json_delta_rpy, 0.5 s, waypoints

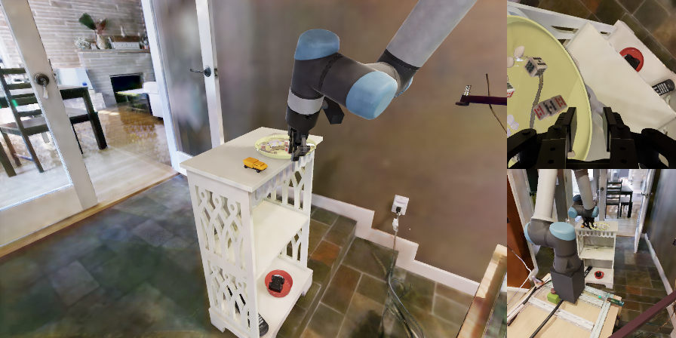R 565 100 33, 37 -24 -90, -75 49 -44, 24. Camera 148 585 278, 70 -57 -42, -64 -76 -4

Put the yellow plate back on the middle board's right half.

{"arm": {"position": {"x": 0.1, "y": -0.1, "z": -1.1}, "rotation": {"roll": 0.1, "pitch": 0.1, "yaw": 0.0}, "grip": 0.00}}
